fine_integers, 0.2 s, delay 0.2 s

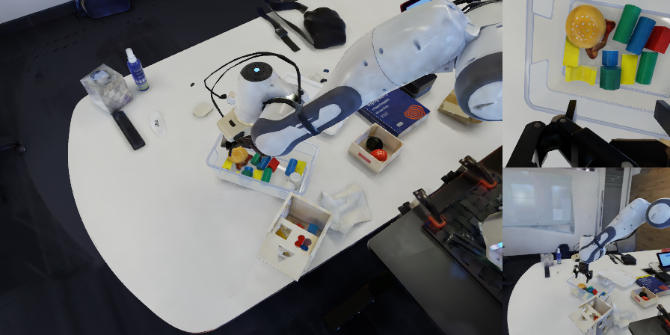R 602 409 149, 7 8 -99, -69 -72 -10, 88. Camera 122 690 968, 45 -28 -85, -55 -84 -1
60161,40908,14914,-28236,11353,-589,8780

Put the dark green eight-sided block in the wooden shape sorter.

60047,40899,14771,-28265,11360,-571,8355
